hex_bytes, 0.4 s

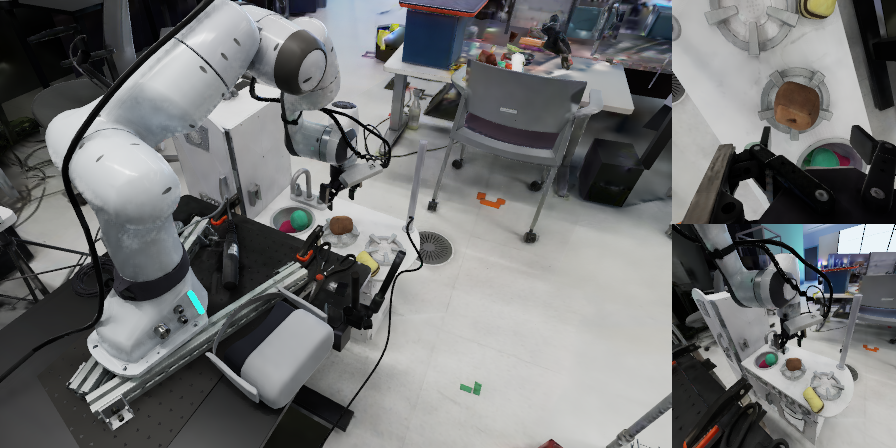R 16 837 1014, -1 100 -1, -78 -1 -62, 84. Camera 984, 0 67 74, 100 0 0

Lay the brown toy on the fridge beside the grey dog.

8017FF8047F68038040A3
